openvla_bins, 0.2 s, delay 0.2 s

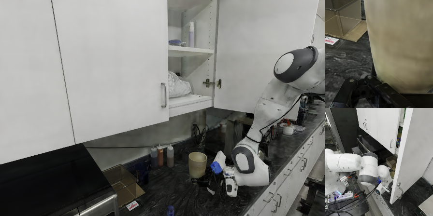R 175 366 843, -78 26 57, 52 -24 82, 75. Camera 685, -2 -97 -23

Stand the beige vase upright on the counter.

131 129 137 130 130 128 100
